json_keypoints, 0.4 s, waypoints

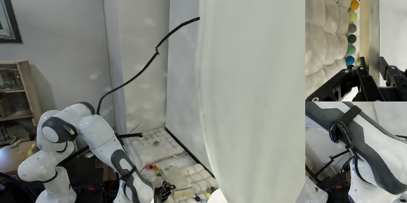R 631 -149 150, 89 35 -30, 28 11 95, 25. Camera 392 -695 896, 21 92 -34, 98 -22 0
{"arm": {"points": [525.0, -190.5, 186.5, 625.0, -151.1, 128.5, 637.9, -146.2, 171.7]}}

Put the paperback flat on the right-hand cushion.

{"arm": {"points": [519.4, -191.2, 181.2, 622.7, -150.7, 134.5, 628.5, -148.4, 153.5]}}
